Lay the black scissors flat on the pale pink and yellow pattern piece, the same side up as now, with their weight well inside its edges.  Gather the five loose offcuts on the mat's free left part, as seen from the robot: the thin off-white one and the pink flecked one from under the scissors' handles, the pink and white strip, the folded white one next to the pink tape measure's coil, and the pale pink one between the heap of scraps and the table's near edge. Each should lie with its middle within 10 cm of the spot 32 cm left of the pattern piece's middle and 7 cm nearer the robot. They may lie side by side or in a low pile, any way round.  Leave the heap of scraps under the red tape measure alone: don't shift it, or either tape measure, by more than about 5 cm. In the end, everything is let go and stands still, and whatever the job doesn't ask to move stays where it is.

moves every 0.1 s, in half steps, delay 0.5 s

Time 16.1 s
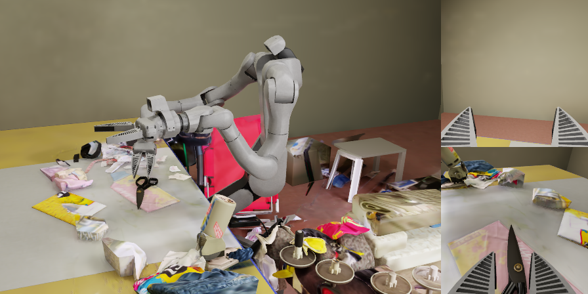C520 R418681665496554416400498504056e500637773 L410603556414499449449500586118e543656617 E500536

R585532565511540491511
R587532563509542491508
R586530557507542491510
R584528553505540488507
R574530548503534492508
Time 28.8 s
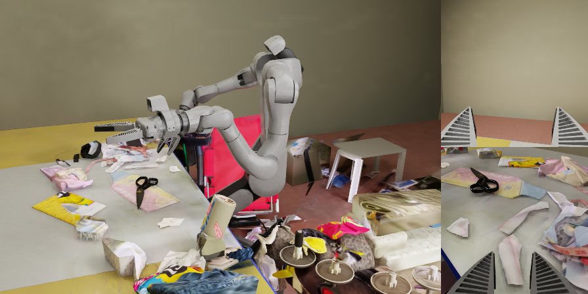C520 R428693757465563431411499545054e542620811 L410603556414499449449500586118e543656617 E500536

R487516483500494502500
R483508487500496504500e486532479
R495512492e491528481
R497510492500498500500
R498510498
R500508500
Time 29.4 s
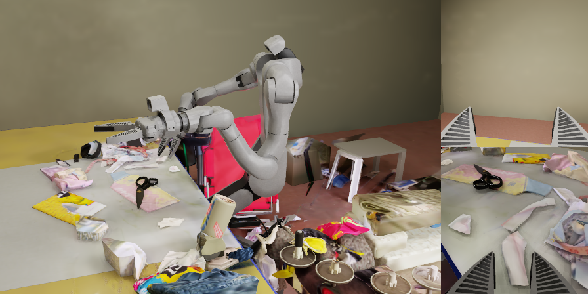C520 R428696754468563429409500542054e540622809 L410603556414499449449500586118e543656617 E500536

R502508502
R502508500
R502506500
R502506500
R504508500500500500495
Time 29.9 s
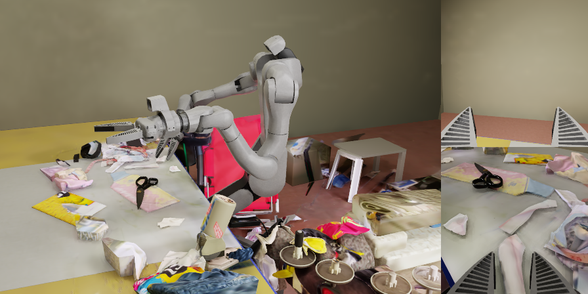C520 R427699753468563429408499540054e538626807 L410603556414499449449500586118e543656617 E500536

R504508500500500500495
R502508502500500498495
R502506502500500498495
R502506502500500500495
R502506502502500500495
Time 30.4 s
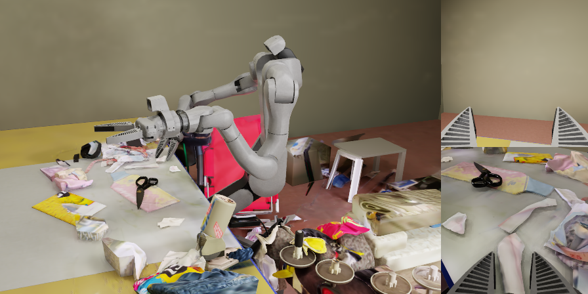C520 R427699753468563429408499540051e538627806 L410603556414499449449500586118e543656617 E500536

R502506502502500498495
R502506504502500498495
R502506504500500498495
R502506504500500498495
R500504504502500500495
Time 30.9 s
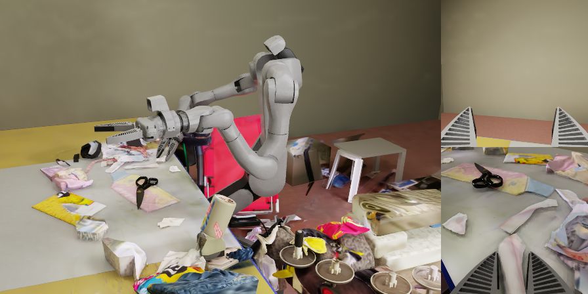C520 R427699752468562429408499540042e537627806 L410603556414499449449500586118e543656617 E500536

R502504502502500500495
R502504504502500500495
R502506504500500500508
R502504504
R502504502
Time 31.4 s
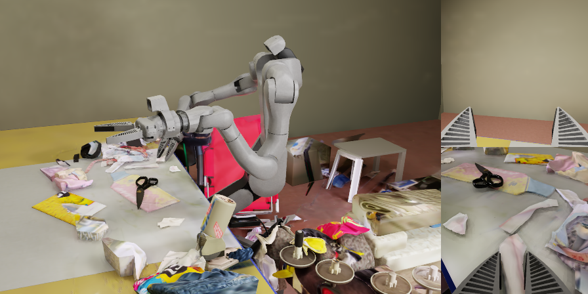C520 R427699752469562428408499539036e537627806 L410603556414499449449500586118e543656617 E500536

R502504502
R502504502
R502504502
R502504502
R502504502
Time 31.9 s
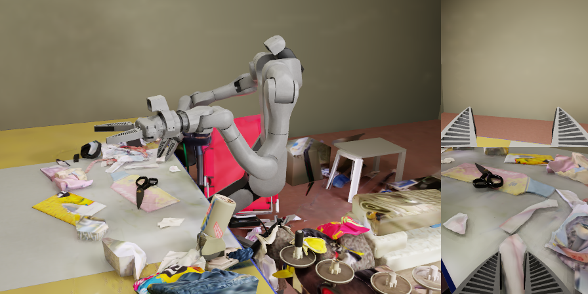C520 R427699752469562428408499539035e537627806 L410603556414499449449500586118e543656617 E500536

R502496502
R502486502
R502470500
R500458496
R502456494
R505456490
R507476493
R506496496e504506496
Re502510494
R500494494
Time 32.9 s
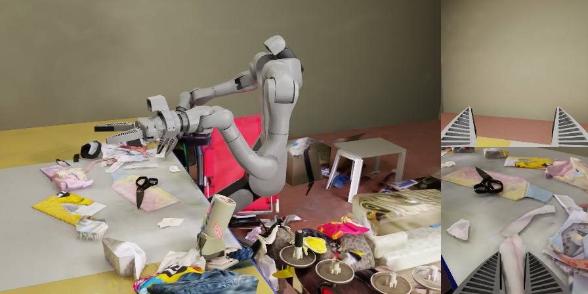C520 R427692752468563429408499540035e538624808 L410603556414499449449500586118e543656617 E500536

R498492496
R498494496
R498494498
R500496498
hold
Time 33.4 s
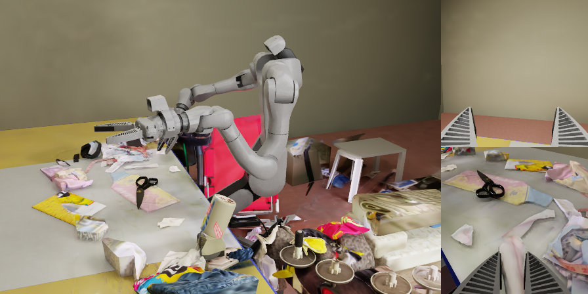C520 R428690752469563429408499540035e539623809 L410603556414499449449500586118e543656617 E500536

hold
hold
hold
R506500472
R510500447500496498500
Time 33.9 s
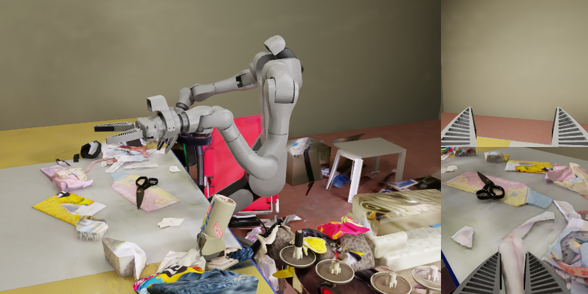C520 R427689752469563429408499539035e539623809 L410603556414499449449500586118e543656617 E500536

R517500407500492498500
R516496379500490500500
R517492365500488502500e482536474
R513488365500488504500e474544468
R513486361500490504500
R511486362500490502500
R509484362500488502500
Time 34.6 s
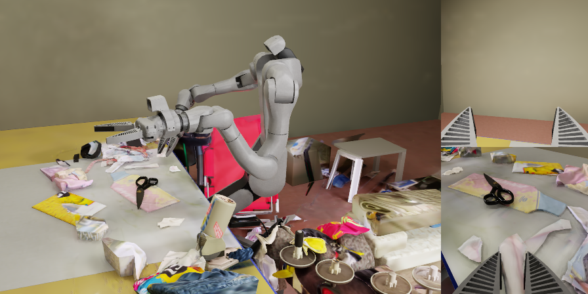C520 R432690731474563427406501534035e537626807 L410603556414499449449500586118e543656617 E500536

R505480364500488506500
R505478362498490506500
R507480360498490504500
R507480360500490504500
R507480360500490504500
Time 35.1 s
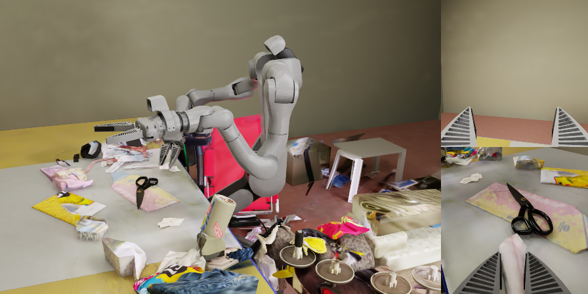C520 R439690696482564425403501524035e529635797 L410603556414499449449500586118e543656617 E500536

R507480358498488504500
R507482360498488504495
R507484360498490504495
R509484358500490502495
R500500500500500500495
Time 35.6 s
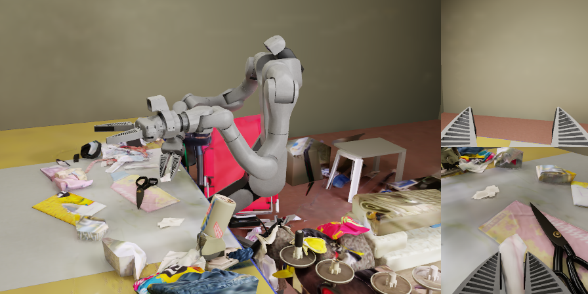C520 R444689661490564424401501514033e516644779 L410603556414499449449500586118e543656617 E500536

R500500500500500500495
R511520489504498498495
R506500476500498500495
R490500499500502502495
R492504501502502502495
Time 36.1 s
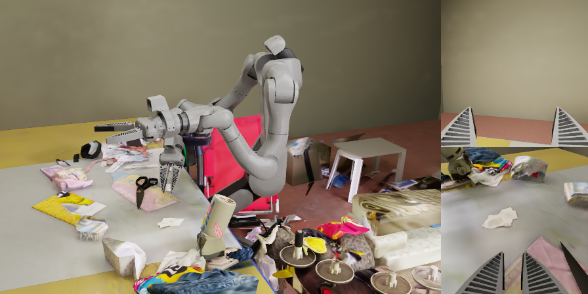C520 R446686638494562422400500508023e507647762 L410603556414499449449500586118e543656617 E500536

R494504504502500502495
R496502502500500500495
R498502502500500500495
R500500500500500500495
hold
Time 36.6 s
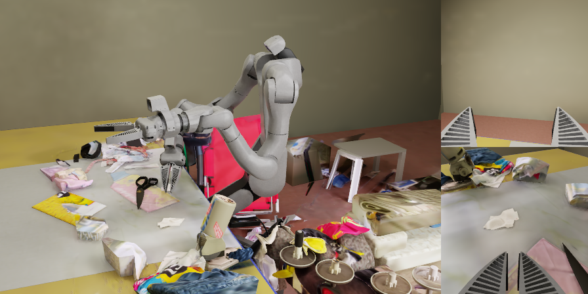C520 R448688637495563423400501507013e507647762 L410603556414499449449500586118e543656617 E500536

hold
hold
R498500522504500500540
R494498546506502500540
R490496579510504501534
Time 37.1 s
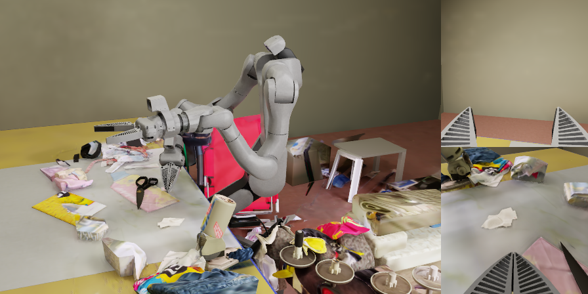C520 R448688637495564423400501507000e507647763 L410603556414499449449500586118e543656617 E500536

R490498602512504499513
R491506610514506499505
R491508612514506499500
R497516592510504499500
R496524574
R502528552498500500500
